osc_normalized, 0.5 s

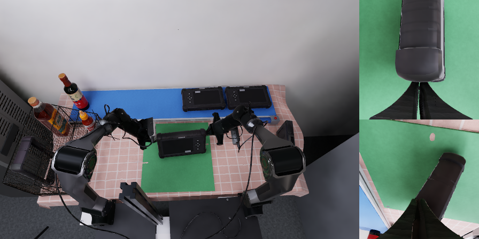R 288 -150 113, 12 53 -84, -99 -4 -16, 0. L 273 94 109, -5 -52 -85, -99 -8 10, 0. Camera -140 -20 965, 51 -1 -86, -5 -100 -2

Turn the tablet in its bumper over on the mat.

[0.081, 0.009, -0.019, 0.001, -0.002, 0.004, 1.00, 0.077, 0.000, -0.025, -0.003, -0.028, -0.007, 1.00]
